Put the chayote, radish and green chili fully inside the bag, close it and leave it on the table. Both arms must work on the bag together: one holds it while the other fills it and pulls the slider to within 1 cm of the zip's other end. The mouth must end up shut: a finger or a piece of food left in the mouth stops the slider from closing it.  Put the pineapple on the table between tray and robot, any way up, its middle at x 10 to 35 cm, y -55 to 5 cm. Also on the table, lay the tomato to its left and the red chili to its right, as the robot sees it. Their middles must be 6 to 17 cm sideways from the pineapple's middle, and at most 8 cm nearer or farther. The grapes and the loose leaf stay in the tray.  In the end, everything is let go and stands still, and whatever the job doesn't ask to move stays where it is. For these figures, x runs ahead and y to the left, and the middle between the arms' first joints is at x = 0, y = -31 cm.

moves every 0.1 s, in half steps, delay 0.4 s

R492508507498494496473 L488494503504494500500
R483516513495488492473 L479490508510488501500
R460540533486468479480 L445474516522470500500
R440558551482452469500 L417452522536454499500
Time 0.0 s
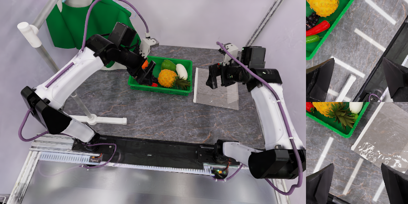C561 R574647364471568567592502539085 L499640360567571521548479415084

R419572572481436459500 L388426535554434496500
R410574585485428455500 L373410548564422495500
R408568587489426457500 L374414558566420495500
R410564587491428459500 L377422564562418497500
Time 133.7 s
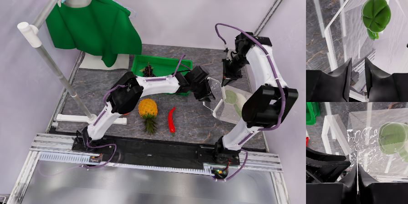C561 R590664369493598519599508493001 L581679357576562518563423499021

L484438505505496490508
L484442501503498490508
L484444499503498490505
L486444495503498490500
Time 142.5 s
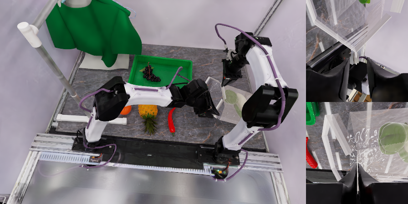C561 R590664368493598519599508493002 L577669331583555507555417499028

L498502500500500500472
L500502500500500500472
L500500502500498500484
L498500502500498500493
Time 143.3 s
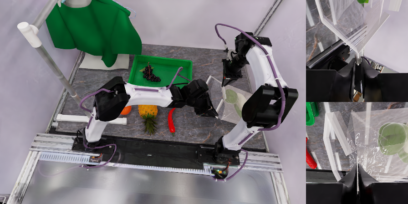C561 R590664369494598519599507493002 L578669330583555507555416499008

R497502512499496508499 L504498522500496502493
R494504521499494512499 L509498533500494504493
R488508531499492518499 L514496547500490506493
R483510537498488524499 L513498561501488508493
R477512544498486528499 L508500578499484510493
R475510544498484532500 L507502590499482512493
R471510542499482536500 L507500596499480512493
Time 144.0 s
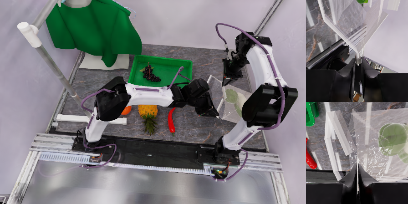C561 R591664370493598519599508493002 L579668331583555507555416499008

R467508541497482538500 L507496596501480512493
R465506535497482538500 L507494592501482510493
R462506531495482540500 L503494590501482510493
R463506521493484539499 L500494582503482510493
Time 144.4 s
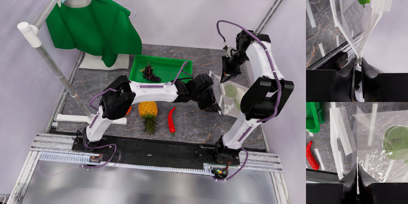C561 R591667377485597518599516498001 L583669338581558510558419502008

R465504517493486537499 L498494574503484508493
R467502509492488531499 L493496563503486508493
R470500500492490527499 L490496555502486506493
R473498494492492525499 L489498545502488504493
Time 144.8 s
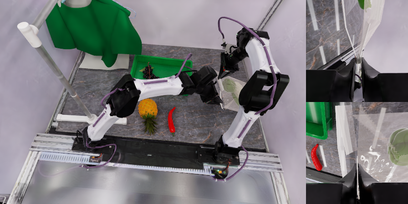C561 R589668384474595519597526504002 L586668348578561514561421506008

R475498490494494521499 L489498539502490504493
R477498488493496519499 L489498537502492502493
R477500488491496519499 L489498535502492502493
R479500488491496519499 L488498533502492502493
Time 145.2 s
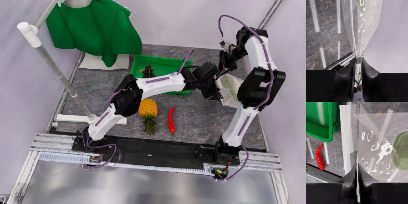C561 R588669388467593517594532508002 L587668352576563517563423508008

R479500490491496517499 L488500533502492502493
R481500489493498515499 L490498529502492502493
R485498489495500508498 L494498525502494500493
R491498491496500504498 L495498516
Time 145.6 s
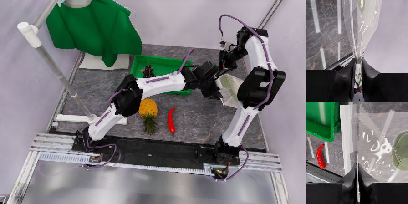C561 R587669388465592517594534509002 L587668353575564517563423509008

R495498492 L499500510
R497500492 L500502506
R500500494
R500500494
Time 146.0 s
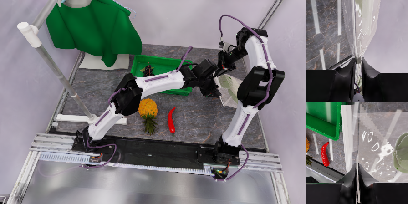C561 R585669387459590515591540510003 L586667356575564519563423510008

R500500494
R502500496
R502500496
R502500496
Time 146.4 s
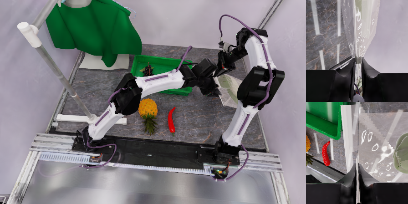C561 R585669387458590514591541511003 L586667357574564520563423510008

hold
R502500498498502498514
R502500498498502498513
R502502500500502498511 L500502496
R507504513508500495500 L497506492
R509504517510498495500 L499506488
R509502517510498495500 L499504488
R509500517510498495500 L499504488
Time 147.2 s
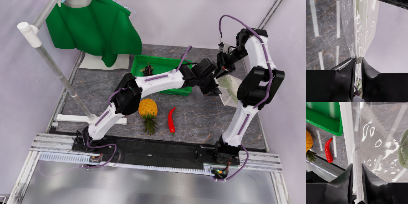C561 R584668384456589511590543507015 L586667359575563522562422510008

R509500517510498495500 L499504488
R515486515510498495500 L499502488
R521472508508498495500 L499500490
R533450491508500495500 L499500490
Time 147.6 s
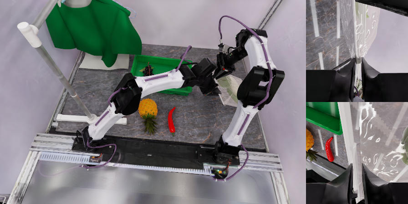C561 R584669384456589510590543506015 L586667359574563522562423510008

R546434476510502497500 L499500492
R555444434514506495500 L499500492
R556448399522508494500 L499500492
R552444366524498476511 L499500492
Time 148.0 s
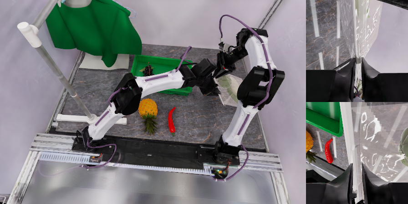C561 R585667385457589513590542509015 L586668359574563522563423510008

R554438367529488460511 L498500494
R558440371525474434508 L498500496
R564452363512468415500 L498500496
R566458361511466403500 L500498496
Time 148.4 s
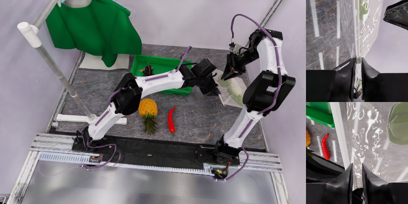C561 R593662375459589519591540505017 L586668359574563522563423510008

R566458363512466395500
R550464388528468400500
R542466417545470406500 L500496498
R521478464564474423500 L500496498
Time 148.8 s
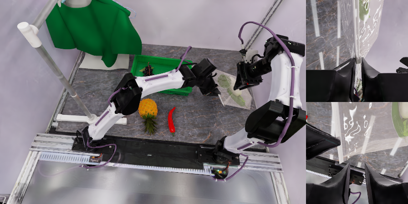C561 R600651354484594530598511517026 L586668359574564522563423511008

R508482501577476438500
R492492529579480452500
R483494539575484464500
R471502540564492473500
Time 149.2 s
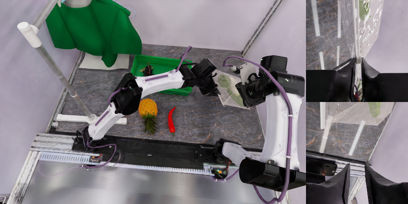C561 R603647333519586547588464532026 L585668359574564522563423511008

R466510531559504483500
R470520522545516490500
R477528512538526497500
R488530505532536502500 L500496500
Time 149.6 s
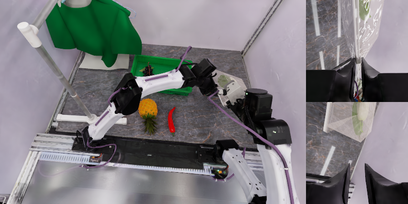C561 R598652332522560577569435531026 L585668358574564521563423511008

R484536501526534502500 L500496502
R490532501522528498500 L500496502
R498522500520524498500
R510502501520520502500
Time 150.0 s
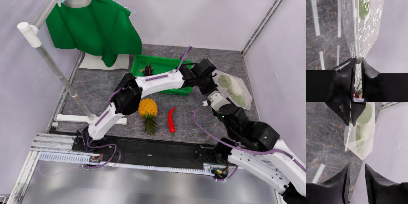C561 R587658336514545588562427527026 L585668358574564521563423511008

R514490503518516501500
R514486503514512497500
R514486503512508493500
R512488503509508491500
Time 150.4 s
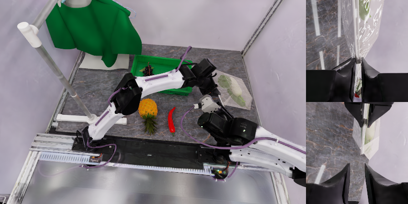C561 R582666335521542588564426520026 L585668358574564521563423511008

R512488503509506489500
R510490503507506491500
R508490503506504494500
R506494502504502496500
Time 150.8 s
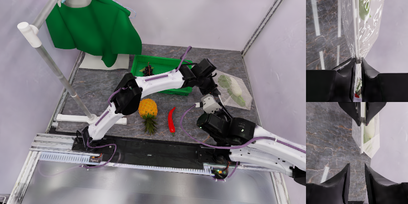C561 R583666335523540589568428515026 L585668358574564521563423511008

R504496502
hold
hold
hold
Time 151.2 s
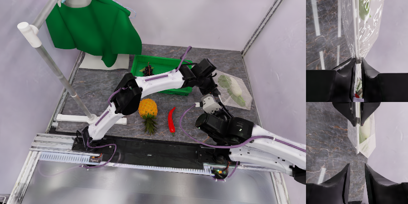C561 R584664336526536589566425511026 L585668358574564521563423511008

hold
hold
hold
R501504510
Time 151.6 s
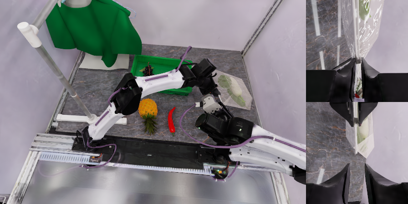C561 R584664336527535590565424511026 L585668358574564521563423511008

R504508520
R504510532
R495512539498494504500
R483510545498488504500
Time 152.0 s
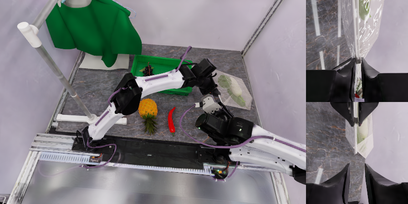C561 R585664336527535590563423511026 L585668358574564521563423511008

R478508548498484506500
R475504546501484508500
R473502542503484510500
R470498532503484510500
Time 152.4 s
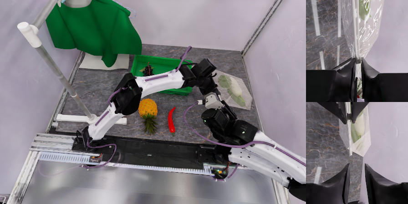C561 R590666339533534588563422506026 L585668358574564521563423511008

R470496524503484510500
R471494520505486512500
R473494516505488512500
R477496514503490512500
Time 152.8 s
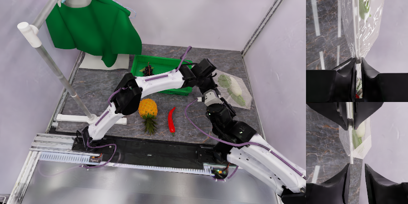C561 R591668343534535587561421508026 L585668358574564521563423511008

R481498512503492510500
R483500509503494510500
R488498507502496506500
R494500502
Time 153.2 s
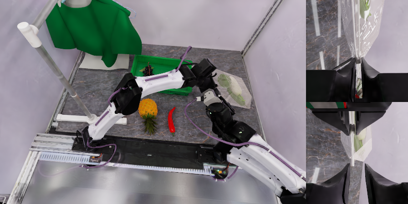C561 R589667344530535589561422510026 L585668358574564521563423511008

hold
hold
hold
R502502498498500500474
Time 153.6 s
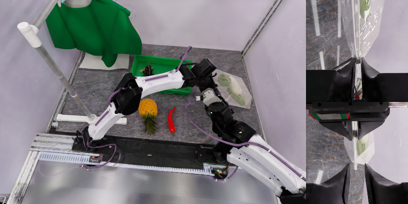C561 R587667346526535590564424510026 L585668358574564521563423511008

R502502498498500500474
R502502498498500500484
hold
hold
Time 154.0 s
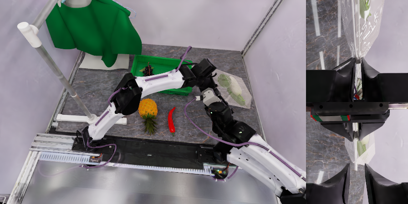C561 R587667346526535590565424511021 L585668358574564521563423511008

hold
hold
hold
hold
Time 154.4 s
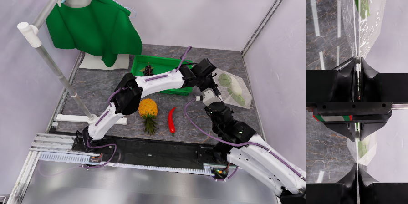C561 R586667346525535590565425511002 L586668358574563521563423510007

hold
L498500502
R502500498 L496502506
R500500498 L493502517
R500502498500498498499 L492504525500498502494
R498502496 L485504541500496502494
R496504496502496498499 L480506558500494500494
R494506494502494496499 L472508578502492500494
R494508494502494496499 L467510595502490500494
R494510494502494496499 L462512607504488500494
R494512494502494496499 L460514611504488500494
R493514492502494494499 L457516616504488500494
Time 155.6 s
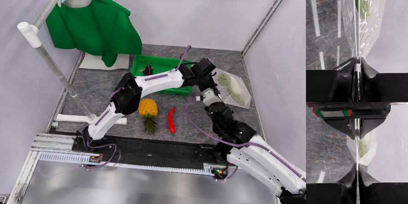C561 R586667346524535591565425512002 L585668360574564521563423511007

R495516492502494494499 L457518618504488502494
R495518492502494494499 L455520618504488500494
R497520492501494492499 L457522618504486500494
R497520492499494492499 L454524612504486498494
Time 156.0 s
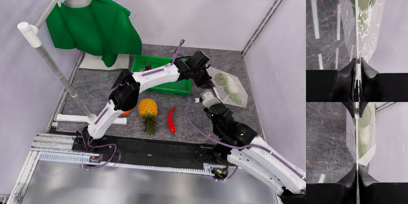C561 R584667345519534592565426514002 L580667371573563524562423513007

R498518494499496492499 L456522608504488498494
R500518494499496492499 L459522599504488498494
R500518494499496492499 L463522595504488498494
R502518494501498492499 L466522585504490498494
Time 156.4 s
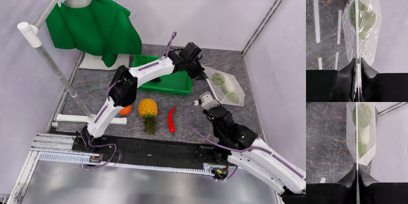C561 R582668345514533593565426516002 L573667384572564528562423514007

R502516496499498492499 L470522579504490500494
R502516496499500492499 L477522566502492500494
R504514496499500492499 L484522555502492498494
R504516496499500492499 L489524545502492500494
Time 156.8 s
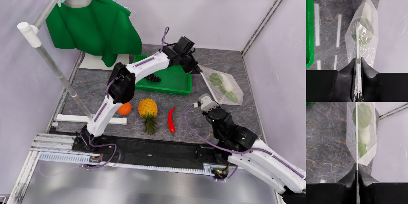C561 R581668344511532594564425517002 L567668393571563531561423516007

R506516498499500492499 L493524539502494500494
R506514498499502492499 L495524535502494500494
R506514498499502492499 L497524534502494500494
R504514498497500492499 L497524534502494500494
